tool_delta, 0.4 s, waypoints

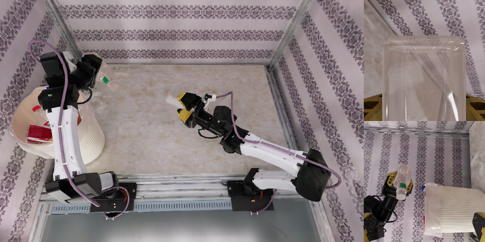R 3 638 432, -82 -1 57, 2 100 4, 92. L -299 553 535, 23 41 88, 47 -84 27, 51. Camera 950, 2 87 49, 100 -2 0

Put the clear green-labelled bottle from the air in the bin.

R511511479498504500501 L533452462532501515474
